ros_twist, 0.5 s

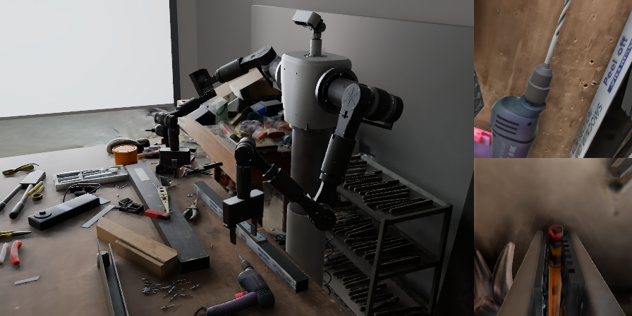R 483 -451 14, -4 -8 -100, 91 -42 -1, 7. L 455 399 123, -1 0 -100, -95 -33 1, 80. Camera 944 1678 893, -32 -88 -34, -94 34 0

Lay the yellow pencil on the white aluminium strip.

right_twist: {linear: {x: 0.012, y: 0.031, z: 0.024}, angular: {x: -0.01, y: 0.00, z: -0.01}}
right_gripper: {position: 0.000}
left_twist: {linear: {x: 0.000, y: 0.000, z: 0.000}, angular: {x: 0.00, y: 0.00, z: 0.00}}
left_gripper: {position: 0.080}
